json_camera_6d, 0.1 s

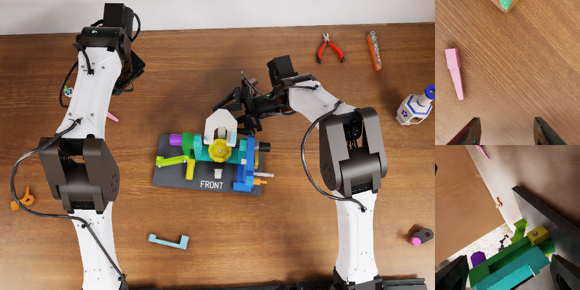R 11 -67 914, -94 26 21, 33 66 67, 63. L -235 -160 896, -19 10 98, 68 -70 20, 41. Camera 906, 1 -36 -93
{"right": {"position": [0.011, -0.067, 0.914], "rotation": [-0.038, -0.702, 0.711, 0.333, 0.662, 0.671], "gripper": 0.063}, "left": {"position": [-0.235, -0.160, 0.896], "rotation": [-0.706, -0.706, -0.061, 0.684, -0.701, 0.202], "gripper": 0.041}}

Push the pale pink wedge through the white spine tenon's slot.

{"right": {"position": [0.011, -0.067, 0.914], "rotation": [-0.038, -0.703, 0.710, 0.333, 0.661, 0.672], "gripper": 0.064}, "left": {"position": [-0.269, -0.155, 0.897], "rotation": [-0.737, -0.676, -0.008, 0.659, -0.720, 0.218], "gripper": 0.040}}
